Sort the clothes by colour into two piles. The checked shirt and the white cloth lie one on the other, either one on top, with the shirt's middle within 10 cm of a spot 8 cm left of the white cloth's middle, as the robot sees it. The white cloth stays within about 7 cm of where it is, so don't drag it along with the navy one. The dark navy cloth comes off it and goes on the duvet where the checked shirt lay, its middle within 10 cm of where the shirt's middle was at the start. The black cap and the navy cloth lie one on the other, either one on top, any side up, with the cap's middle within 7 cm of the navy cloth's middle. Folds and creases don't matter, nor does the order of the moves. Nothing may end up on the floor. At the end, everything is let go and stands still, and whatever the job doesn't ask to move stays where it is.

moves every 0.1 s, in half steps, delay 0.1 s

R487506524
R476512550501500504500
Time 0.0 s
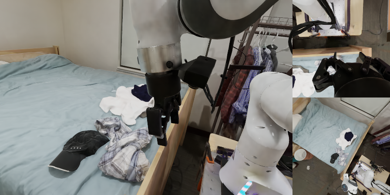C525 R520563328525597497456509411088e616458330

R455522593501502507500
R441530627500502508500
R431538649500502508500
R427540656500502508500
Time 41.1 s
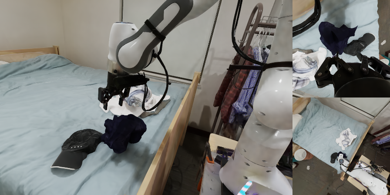C525 R465586398488599507429497430076e566461359

R323550468492470483506
R342588477492470483509
R361618483492468483500
R408630493494472486500
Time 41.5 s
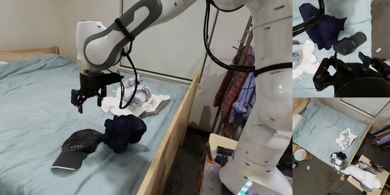C525 R441593392496600501441498419088e549473368

R445630501496476487500
R473590507500484492500
R486546508503488494500
R492512508506492497500
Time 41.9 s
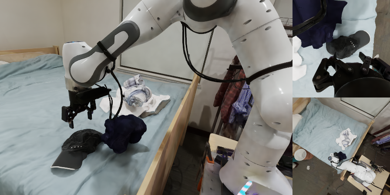C525 R434609391501600496448497414088e538485374

R496494504506494497500
R500494503506496497500
R503498500506496497500
R506502500506496497500
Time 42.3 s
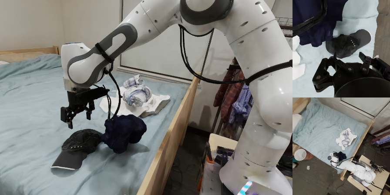C525 R433609392501600497450498414088e536487374

R506502500
R506500500
R504498501
R504498501
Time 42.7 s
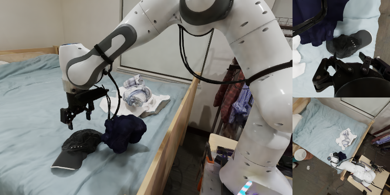C525 R433609391502600499451500413088e536487373

R504498501
R503498500
R501496499
R501496499
R501522499
R503548497500502503500
R503576497
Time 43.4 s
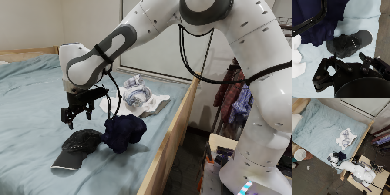C525 R434610392502600500451501413088e535488373

R499598496
R493596496
R490586496500504506500
R487572496500504506500
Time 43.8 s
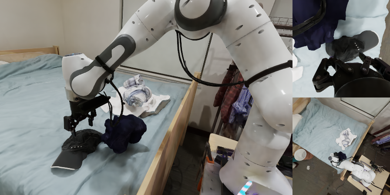C525 R436621392503600500451501413088e533491374

R486560497500504506500
R484542499500502506460
R483530500500502506460
R483520500501502504460
